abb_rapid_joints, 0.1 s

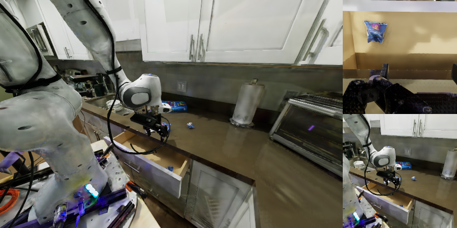R joints -23 -10 24 -169 11 160 -24, 332 -14 46, 1 0 -100, -27 96 -1, 88. Camera 50 -421 448, 63 63 -45, 71 -70 1
MoveAbsJ [-22.8,-10.2,24.0,-168.5,10.7,160.0,-24.0], vmax, fine, tool0;
g_MoveTo 87.8;

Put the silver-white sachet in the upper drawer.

MoveAbsJ [-20.3,-11.9,26.1,-166.7,12.4,156.2,-20.9], vmax, fine, tool0;
g_MoveTo 87.7;
